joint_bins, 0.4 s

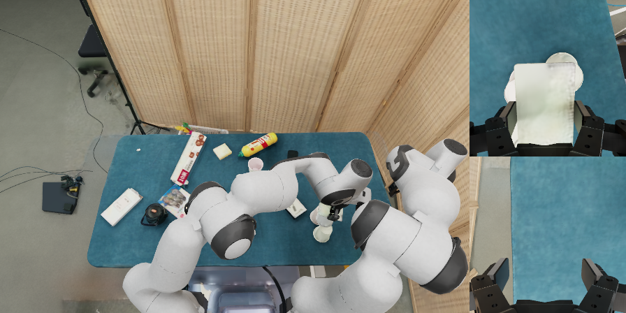R joints -23 8 -17 -120 3 128 88, 435 -611 232, 0 1 -100, -8 100 1, 70. L joints -36 35 -27 -90 17 120 -8, 369 -335 193, 0 0 -100, -97 26 1, 54. Camera -84 22 1249, 55 4 -83, 5 -100 -1

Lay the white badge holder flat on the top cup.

128 128 128 128 128 128 128 211 128 128 128 128 128 128 128 43
